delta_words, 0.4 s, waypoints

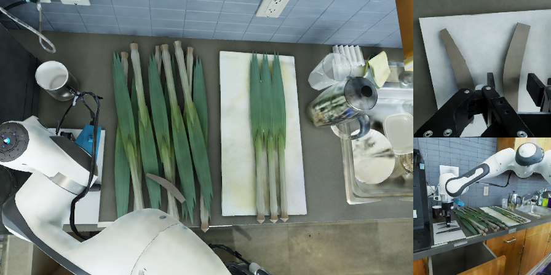R -259 844 76, -1 100 0, -9 0 -100, 44. Camera 998, 14 97 18, 99 -14 0

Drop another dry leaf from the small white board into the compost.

R right 1 down 8 near 2 tipaway 0 open 1
